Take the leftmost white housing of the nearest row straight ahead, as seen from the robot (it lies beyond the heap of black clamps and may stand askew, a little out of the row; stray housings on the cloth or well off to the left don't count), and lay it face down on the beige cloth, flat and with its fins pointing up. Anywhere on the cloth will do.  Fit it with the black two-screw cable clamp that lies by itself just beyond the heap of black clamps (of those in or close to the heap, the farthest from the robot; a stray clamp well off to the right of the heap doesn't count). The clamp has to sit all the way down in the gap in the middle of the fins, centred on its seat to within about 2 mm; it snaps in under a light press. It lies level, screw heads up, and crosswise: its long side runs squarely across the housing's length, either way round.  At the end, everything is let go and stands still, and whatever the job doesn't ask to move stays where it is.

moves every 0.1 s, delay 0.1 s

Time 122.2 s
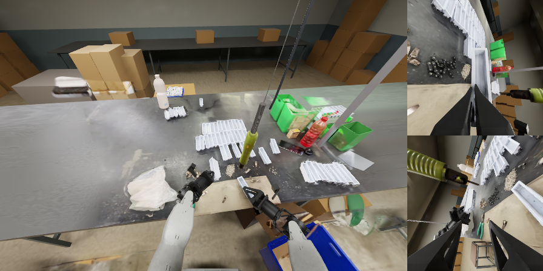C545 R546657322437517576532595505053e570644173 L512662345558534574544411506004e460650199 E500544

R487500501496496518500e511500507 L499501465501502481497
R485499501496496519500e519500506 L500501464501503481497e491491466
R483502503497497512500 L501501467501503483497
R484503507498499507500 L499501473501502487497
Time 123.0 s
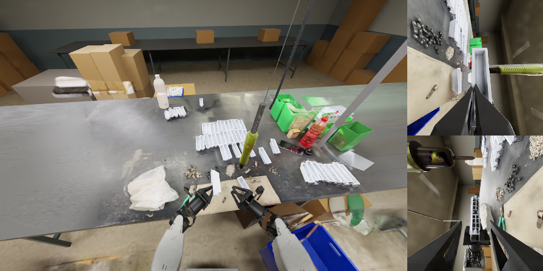C545 R532658324429500571501600500053e576645178 L511660327569506572508400501004e457646181 E500544

R492498505e513499506 L501499492500501496497
R489498503e516498506 L501500493500501497497e493497496
R494499503 L501499494500501497497e492497497
R500499506 L499500494500501497497
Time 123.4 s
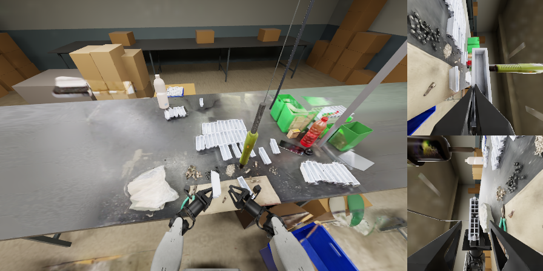C545 R528658324429500571500600500053e580645179 L511660325570502571504400500004e456646179 E500544

R495497504 L500500494500500497497
R494497503e508499505 L501501494
R496498502e509498503 L502500495
L502500497
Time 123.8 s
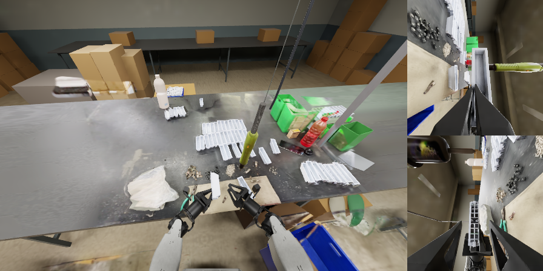C545 R526657325430500571500600500053e581646180 L510660324570500571502400499004e455646179 E500544

R505498503 L502499498
R502498502
R501498501
R501498501
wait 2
